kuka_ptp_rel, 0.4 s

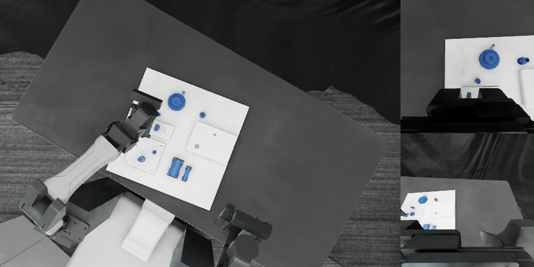R joints 1 73 73 -42 0 -1, 337 -246 227, 74 1 -67, 2 -100 1, 74. L joints -16 116 87 -37 -10 -19, 428 146 43, 43 6 -90, 9 -100 -2, 7. Camera 442 -57 1194, 4 2 -100, 47 -88 0

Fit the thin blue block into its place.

L: PTP_REL {A1 -0.12, A2 0.00, A3 -0.18, A4 0.23, A5 -0.40, A6 0.01}
L: GRIP(0.0)
